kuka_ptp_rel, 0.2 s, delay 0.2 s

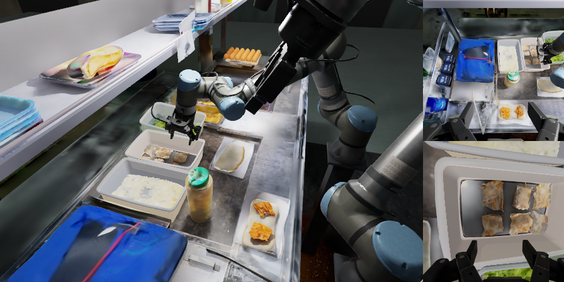R joints -53 -124 -77 -63 77 -57, 705 -21 101, 23 -10 -97, 97 7 23, 76. L joints -52 -61 -87 -100 74 34, 375 332 526, 49 -1 -87, 0 -100 2, 88. Camera 321 747 740, 25 -76 -60, -95 -31 0

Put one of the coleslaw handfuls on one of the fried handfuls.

R: PTP_REL {A1 0.30, A2 0.23, A3 -0.18, A4 -0.12, A5 0.01, A6 0.28}
R: GRIP(76.3)
